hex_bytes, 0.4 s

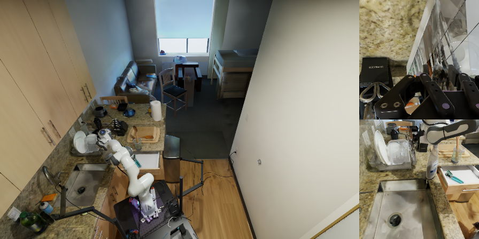R -957 1470 1517, -37 75 54, -92 -23 -31, 40. Camera 1827, 0 61 79, 100 0 0

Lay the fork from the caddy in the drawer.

7FB7FD7FF800800800983
